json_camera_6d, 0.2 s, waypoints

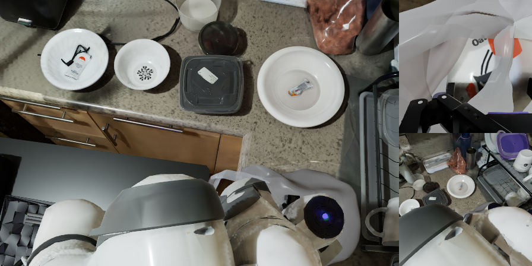R 201 235 994, -1 29 96, 12 -95 29, 88. Camera 1036, 0 -28 -96
{"arm": {"position": [0.201, 0.235, 0.994], "rotation": [-0.993, -0.118, 0.026, 0.121, -0.951, 0.285], "gripper": 0.088}}

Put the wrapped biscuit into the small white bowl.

{"arm": {"position": [0.201, 0.235, 0.996], "rotation": [-0.992, -0.120, 0.028, 0.122, -0.951, 0.283], "gripper": 0.088}}
